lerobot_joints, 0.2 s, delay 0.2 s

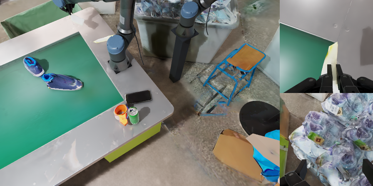R joints -72 -53 -112 -76 83 15, 372 -362 420, 49 2 -87, 1 -100 -1, 88. L joints -55 -80 -118 -62 88 13, 446 442 223, 17 7 -98, 36 -93 0, 9. Camera -845 591 1106, 43 -22 -87, -52 -85 -4
{"right_j1.pos": -72.2, "right_j2.pos": -53.1, "right_j3.pos": -112.2, "right_j4.pos": -76.1, "right_j5.pos": 82.6, "right_j6.pos": 14.6, "right_grip.pos": 100, "left_j1.pos": -54.8, "left_j2.pos": -79.9, "left_j3.pos": -117.8, "left_j4.pos": -61.8, "left_j5.pos": 87.7, "left_j6.pos": 12.8, "left_grip.pos": 10}

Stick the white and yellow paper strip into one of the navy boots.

{"right_j1.pos": -72.2, "right_j2.pos": -53.1, "right_j3.pos": -112.2, "right_j4.pos": -76.1, "right_j5.pos": 82.6, "right_j6.pos": 14.6, "right_grip.pos": 100, "left_j1.pos": -43.6, "left_j2.pos": -89.3, "left_j3.pos": -102.6, "left_j4.pos": -79.6, "left_j5.pos": 90.0, "left_j6.pos": -9.1, "left_grip.pos": 0}
